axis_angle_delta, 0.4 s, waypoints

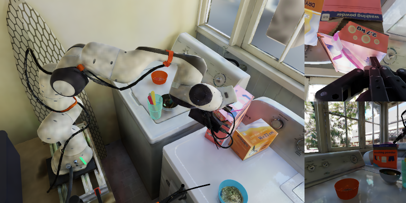R 668 -306 250, 68 26 -68, -34 94 1, 0. Camera 90 -729 899, 33 63 -70, 89 -46 0

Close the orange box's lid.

position: -0.3 -0.2 -1.9; rotation: -0.40 0.80 -0.44 3.4; gripper: 0.0
